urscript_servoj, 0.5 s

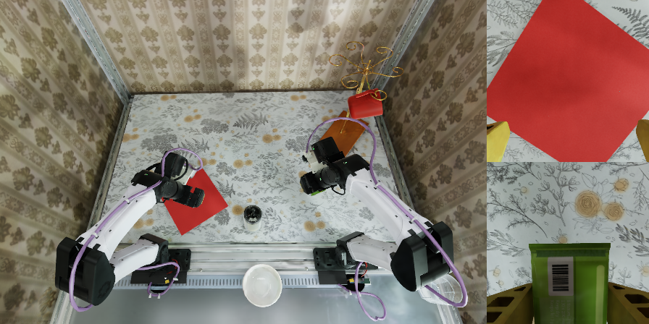R joints 22 66 50 -54 0 0, 229 -212 113, 30 12 -95, 38 -93 0, 48. L joints -20 61 40 -51 0 0, 206 228 85, 29 -12 -95, -35 -94 1, 93. Camera -160 6 933, 50 2 -87, 0 -100 -2
servoj([0.3908, 1.1604, 0.8691, -0.9388, -0.0027, 0.0055]) # right
rq_move(124) # right
servoj([-0.3521, 1.0601, 0.7055, -0.8884, 0.0056, 0.0076]) # left
rq_move(0) # left

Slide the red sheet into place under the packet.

rq_move(131) # right
servoj([-0.3737, 1.2061, 0.4988, -0.5193, -0.0048, -0.0121]) # left
